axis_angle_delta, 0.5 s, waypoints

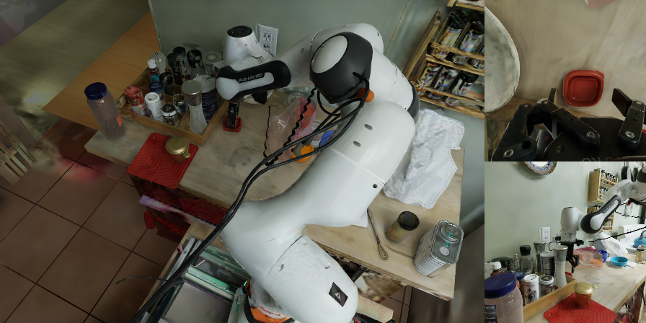R 511 353 30, -3 7 -100, -96 -29 1, 85. Camera -193 -16 878, 53 25 -81, 43 -90 0

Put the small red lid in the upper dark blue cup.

position: -0.4 0.4 -2.0; rotation: 0.68 -0.14 -0.72 0.9; gripper: 8.6
